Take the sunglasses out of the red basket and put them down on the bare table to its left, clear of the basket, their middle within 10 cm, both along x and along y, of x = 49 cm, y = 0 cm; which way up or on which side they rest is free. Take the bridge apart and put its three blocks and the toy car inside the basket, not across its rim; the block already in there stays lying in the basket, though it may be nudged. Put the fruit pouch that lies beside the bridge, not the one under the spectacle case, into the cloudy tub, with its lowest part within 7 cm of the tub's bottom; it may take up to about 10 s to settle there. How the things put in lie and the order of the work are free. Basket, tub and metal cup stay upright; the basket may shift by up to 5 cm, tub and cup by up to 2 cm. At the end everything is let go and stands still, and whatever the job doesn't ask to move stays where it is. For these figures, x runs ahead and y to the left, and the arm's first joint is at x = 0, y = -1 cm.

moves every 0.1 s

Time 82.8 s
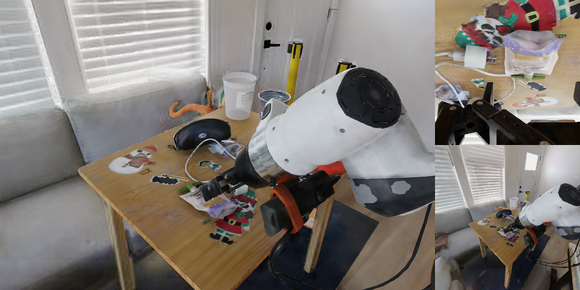C532 R504593361460576551421500438089e638500317

R497500500
hold
hold
hold
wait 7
R499514501
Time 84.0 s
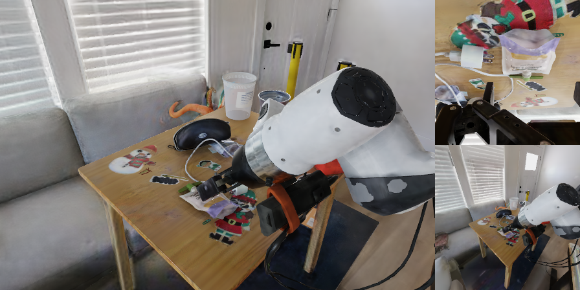C532 R503594361460576551421500439089e637500318

R497529502500499499500
R496542502
R494550502497498499500
R493546501496498500500
R493540499495499500500
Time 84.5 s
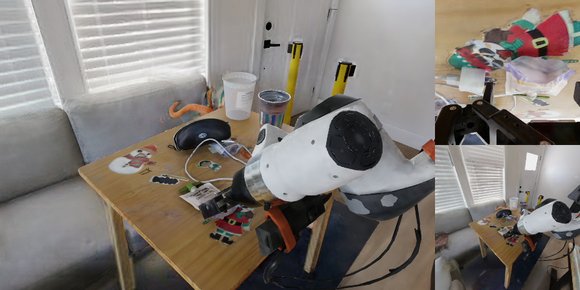C532 R503606363460575553422502437089e632501328

R494526497496500500460
R493514497497500500460
R493505497498500501460
R494502497498500501460
R495502497498500500460
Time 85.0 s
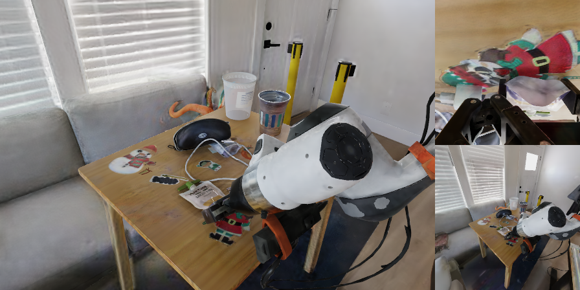C532 R503610363460576551422501437063e629502333

R496503497498500500460
R496503497498500500460
R497503497499500500460
R492496487
R487491479
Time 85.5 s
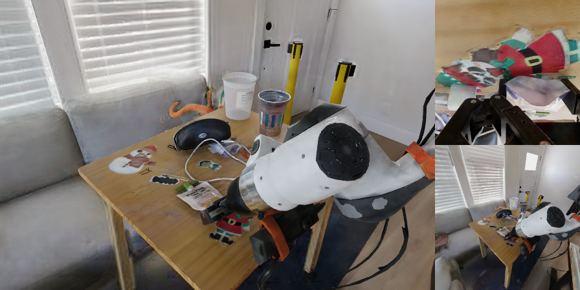C532 R501610361459576551422500437063e628503334

R488490480
R489469484
R492450488
R495455495
R500464500
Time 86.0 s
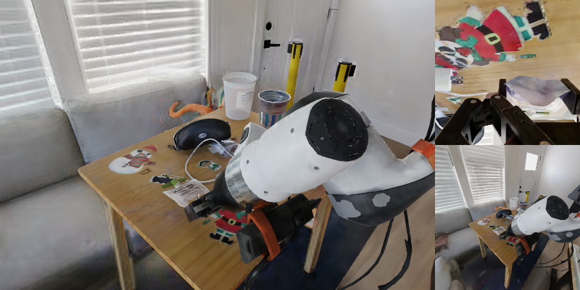C532 R495600354459577548422497438063e629502331

R506480502503499499490
R508491503502499498490
R508495503502499498490
R508495504502499498490
R508495504
